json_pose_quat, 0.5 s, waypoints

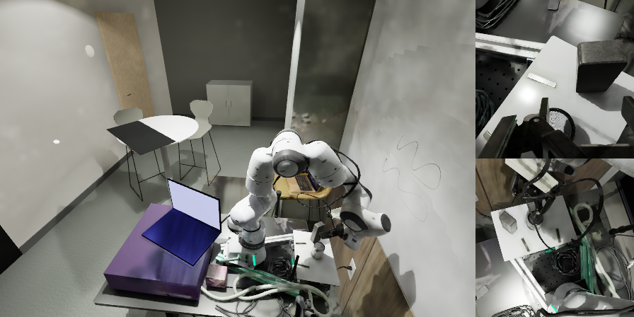R 361 78 176, -43 47 -77, 83 54 -13, 75. Camera 26 -770 1091, -11 85 -51, 99 13 0
{"arm": {"position": [0.361, 0.078, 0.176], "rotation": [0.324, -0.466, -0.817, -0.105], "gripper": 0.075}}

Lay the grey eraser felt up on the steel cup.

{"arm": {"position": [0.376, 0.089, 0.187], "rotation": [0.349, -0.437, -0.811, -0.169]}}
